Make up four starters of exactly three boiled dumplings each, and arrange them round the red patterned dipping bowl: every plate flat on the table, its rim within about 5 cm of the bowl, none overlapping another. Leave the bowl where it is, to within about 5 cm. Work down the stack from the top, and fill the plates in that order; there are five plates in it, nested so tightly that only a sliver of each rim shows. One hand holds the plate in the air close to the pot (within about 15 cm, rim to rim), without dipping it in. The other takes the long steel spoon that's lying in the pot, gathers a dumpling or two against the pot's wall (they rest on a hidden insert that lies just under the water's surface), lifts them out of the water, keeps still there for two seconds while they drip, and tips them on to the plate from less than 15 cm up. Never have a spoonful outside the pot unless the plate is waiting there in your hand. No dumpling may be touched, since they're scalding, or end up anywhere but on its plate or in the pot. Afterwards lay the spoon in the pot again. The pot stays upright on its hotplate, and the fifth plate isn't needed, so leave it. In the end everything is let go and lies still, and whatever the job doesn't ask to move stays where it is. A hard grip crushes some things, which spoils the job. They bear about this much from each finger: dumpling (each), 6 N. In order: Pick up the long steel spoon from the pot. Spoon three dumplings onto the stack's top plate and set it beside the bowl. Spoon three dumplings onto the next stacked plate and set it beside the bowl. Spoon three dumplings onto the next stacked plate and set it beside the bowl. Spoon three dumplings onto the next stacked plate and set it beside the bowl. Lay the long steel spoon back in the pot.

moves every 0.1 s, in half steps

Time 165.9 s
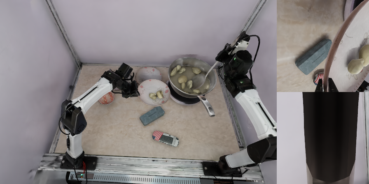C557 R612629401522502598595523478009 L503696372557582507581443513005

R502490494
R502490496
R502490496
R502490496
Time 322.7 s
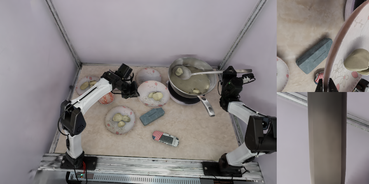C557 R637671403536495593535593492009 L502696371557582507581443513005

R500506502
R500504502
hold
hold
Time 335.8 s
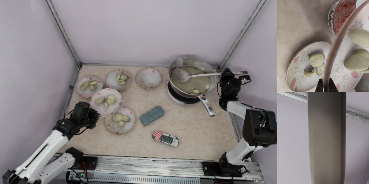C557 R638683407530500595528596491009 L443705345526577558528436572005

R494538490508496506492 L397524483502444510496
R494528490508496504492 L405524484500450510496
R494526490506496502492 L397524481500446510496
R494526490504496502492 L395524479500444510496
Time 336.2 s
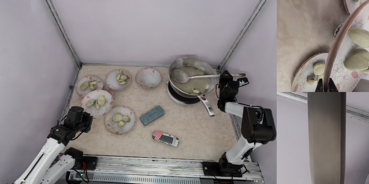C557 R638686407530499595526596493009 L432706341516576563513435575005

R494520490 L407524480501450512496
R494518490 L409532480499452512496
R494518490 L417536482499456512496
R494516490 L423538485499460512496
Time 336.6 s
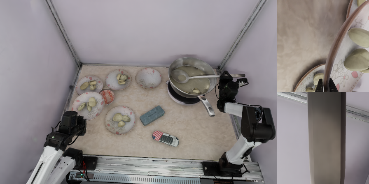C557 R638687407530498595526596494009 L423709338506575566500434575005

R494518490 L437542489497466512496
R494516490 L452540494497474512496
R494516490 L460534500499478512496
R494516490 L462530504501480512496
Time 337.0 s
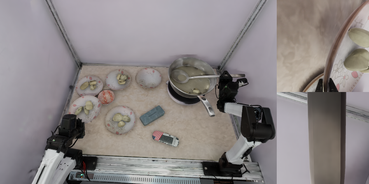C557 R638687407530497595526596494009 L419714335502577564495436577005

R494516490 L464524508505480512496
R494514492 L466514512507482512496
R496512494 L467510516509482512496
R498512498 L467508518509482512496
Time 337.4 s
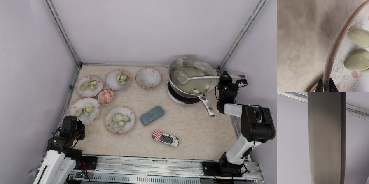C557 R637688406529496596526597496009 L419718334501578563495437578005

R498510498 L469512517509482512496
R500510500 L469508515507484512496
R502510500 L471504515507484512496
R500510500 L471498515509484512496
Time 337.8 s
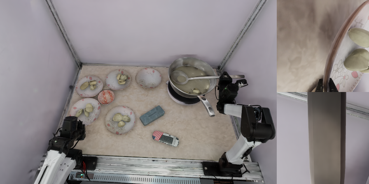C557 R637688406528496596526597497009 L418719334501578563494437578005

R500510500 L471496515509484512496
R502510500 L471498515507484512496
R500510500 L471498515507484512496
R500510500 L471500513505486512496
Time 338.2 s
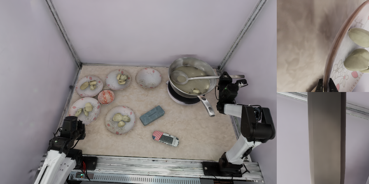C557 R637688406528496596526597497009 L418719335499577564494436576005

R500510500 L474500509504488510496
R500510500 L478498505502490508496
R500510500 L484498503502492506496
R500508500 L490498500500496504496
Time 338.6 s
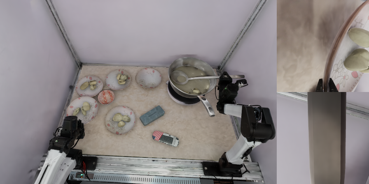C557 R637688406528496596526597497009 L415719336494575565492434575005

R500508500 L496500500
R500508500
R500508500
R500508500
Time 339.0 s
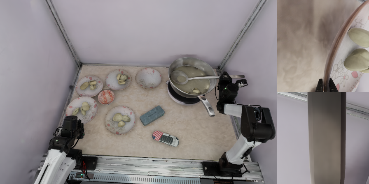C557 R637688406528496596526597497009 L414719336492576565492434575005

R500508500
R500508500
R500508500498500500536 L500506498
R500508500498500500536 L498514500498500500496
R500504500498500500530 L496532500494500498496
R500482502508500498500 L496550500492502498496
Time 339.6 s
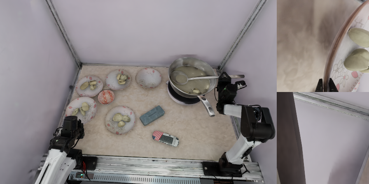C557 R637693406528502596525596491044 L413721336491576564491435576005

R498472496510500498500 L498560500492504498496
R498472490510500498500 L502562502494506498496
R491472476510500498500 L508550504498508496496
R486474461510500498500 L510538510502508496496
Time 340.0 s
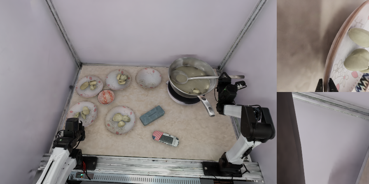C557 R637693405528501596525596492044 L412731335490580559490440579005

R480470449510500498500 L511522512504508496496
R475468443508500498500 L512514509506508496496
R470452447508502498500 L510508506504508496496
R466436454508502498500 L510506502502506496496
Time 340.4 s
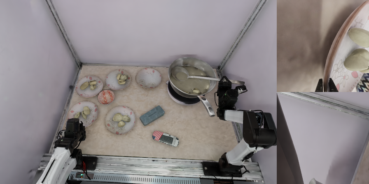C557 R634692397528502596525596491044 L412733336490579561490438578005

R473434469510502498500 L510506500500506498496
R479426477512502497500 L510506500498506498496
R485436485508504498500 L510504500500506498496
R483444487 L510504500500506498496
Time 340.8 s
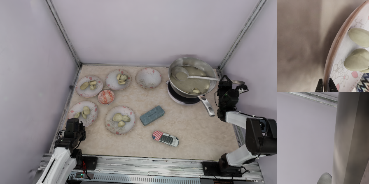C557 R631686394528501596525596492044 L412733337491578561490438578005

R483440489506502498500 L508504500
R486436491510502498500 L508504498
R490438494510502498500 L508504498
R490436496512502497500 L506502498
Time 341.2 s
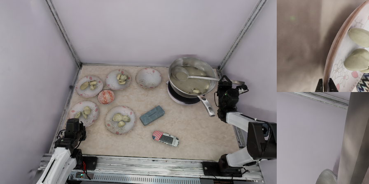C557 R630685392528504596525596489044 L413733337492578562491438578005

R488428499514500497500 L504504496
R488424499516500497500 L502504496
R486418499518500497500 L500502496
R488418499520500497500 L500504496
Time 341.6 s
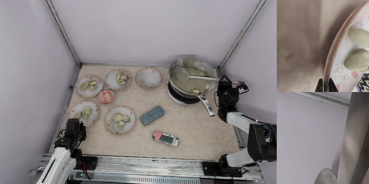C557 R630685392529506596525596487044 L413733337493578562492438578005

R488420501520500497500 L500504496
R488424501520500497500 L500504496
R488424501520500497500 L500502496
R488426501520500497500 L500502496
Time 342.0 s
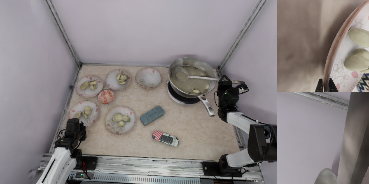C557 R629684392529506595525596486044 L413733337493578562492438578005

R488424501522498497500 L500504496
R490430500520498497500 L500504496
R494450500516498497500 L500504496
R498474500510500500500 L500502496
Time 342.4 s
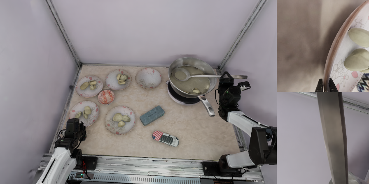C557 R628675392528498596526596494044 L413733337493578562492438578005

R502492500
L500502496
L500504496
R502506500 L500504498
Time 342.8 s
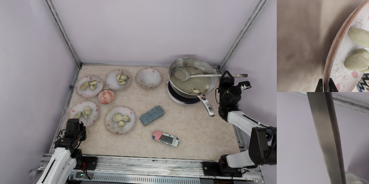C557 R628674392528496596526597496044 L413733337493578562492438578005

R502508502 L498502498
R502508502
R502508502
R502508502
R502508502
R500508502
R502512502498500500512 L500502500500500500523
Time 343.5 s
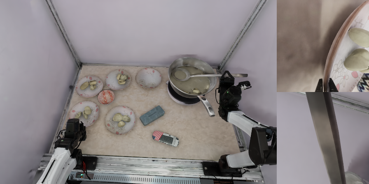C557 R628674392528496596526597496046 L413733337493578562492438578006

R504516502498500500512 L500500500500500500523
R506528502498500500508 L500502500498500500520
R508538500 L500508492
R508550500 L499506488492500500500
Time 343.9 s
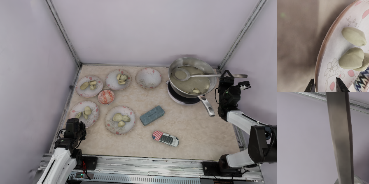C557 R628675393529495596526597497056 L413732338493577564492436576027

R512560497 L501502488492500498500
R514560495 L501490484494500498500
R514554495 L501480480494500500500
R510546496 L501466474494498500500
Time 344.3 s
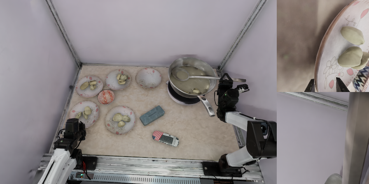C557 R631682393530496595526596495056 L413731337493576564492435576027

R508542496 L501458472492498500500
R506538496 L501444470492498500500
R506540494 L498440466490496500500
R506540494494496500500 L496434462488496501500
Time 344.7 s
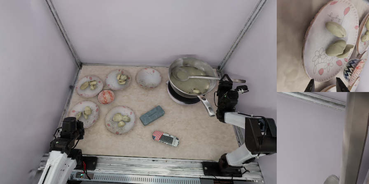C557 R631684393530494595526597498056 L414720336495574567493433574027

R504540494492496500500 L494430462486494501500
R504536494492496500500 L492442464486494503500
R502534494492496500500 L493450468484494503500
R502536494490498500500 L493464468482494503500
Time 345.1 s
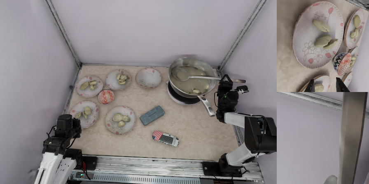C557 R632684393530493595526597499056 L415708335495574567493432573027

R502536494490498500500 L491468472482494503500
R502536494490498500500 L491468476484494503500
R502532494490498500500 L493476476486494503500
R502522498494498500500 L493486478486494503500
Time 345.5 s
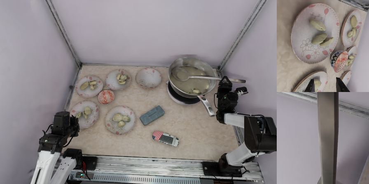C557 R632688392529496596526596496056 L415701334495575566493434575027

R500510498 L493492478488494503500
R498506500 L491492480488494503500
L491490482488494503500
L491488482490494502500
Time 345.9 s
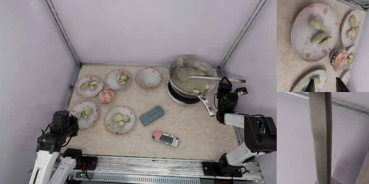C557 R632689392528497596526596496056 L415698334495576565493435575027

L491488484490494502500
L491492482490494502500
L491498484490494502500
L491504484490494502500
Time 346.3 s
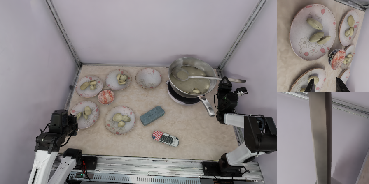C557 R632689392528497596526596496056 L415696333495575565493434575027

L491508484490494502500
L491506484490494502500
L491506484490494502500
L491506486490494500500
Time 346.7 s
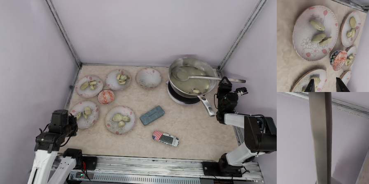C557 R632689392528497596526596496056 L414697332494577563492436577027

L496504490494496500500
L498502494
hold
hold
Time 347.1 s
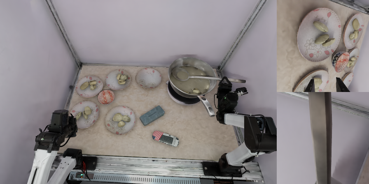C557 R632689392528497596526596496056 L414697331493579561491438578027

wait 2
R500500494
R501500488
R501498470
R500490456
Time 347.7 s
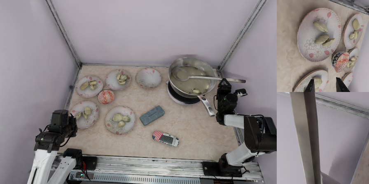C557 R632692390528500596526596492056 L414697331493579561491438578027

R501474442
R501458440508500500500
R502458454510500500500
R504466462506500500500
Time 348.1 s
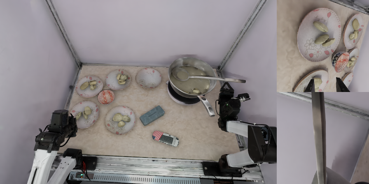C557 R631689382528498596526596494056 L414697331493579561491438578027

R505478468
R505480468
R505476470
R505478474
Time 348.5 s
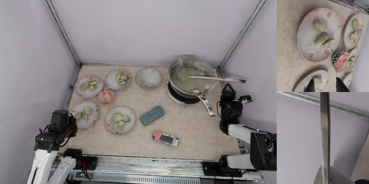C557 R632687378529498596526596495056 L414697331493579561491438578027

R503484482
R503488482
R503488482
R503484478
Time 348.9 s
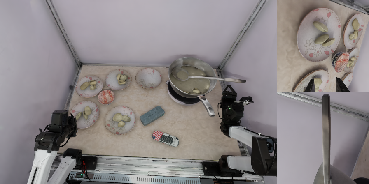C557 R632687375528498596526596494056 L414697331493579561491438578027

R503482482
R503484488
R504490494
R504494496
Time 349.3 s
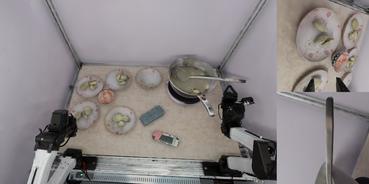C557 R632686374528498596526596494056 L414697331493578562491438578027

R504492496
R504492496
R502492498
R500494498
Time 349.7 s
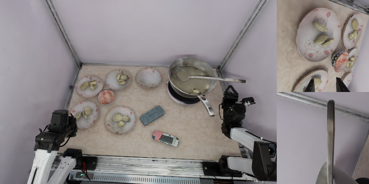C557 R632685373528497596526596495056 L414697331493578562491438578027

hold
hold
hold
hold
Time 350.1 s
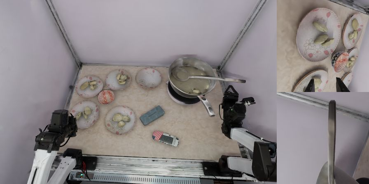C557 R632685373528497596526596495056 L414697331493578562491438578027

hold
hold
hold
hold
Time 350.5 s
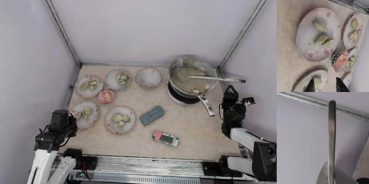C557 R632685373528497596526596495056 L414697331493578562491438578027

hold
hold
hold
hold
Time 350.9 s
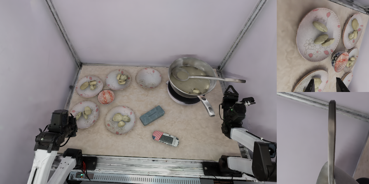C557 R632685373528497596526596495056 L414697331493578562491438578027

hold
hold
hold
hold
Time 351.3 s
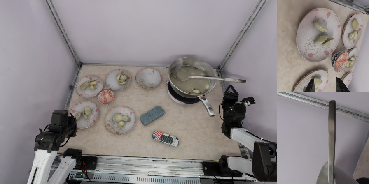C557 R632685373528497596526596495056 L414697331493578562491438578027

done
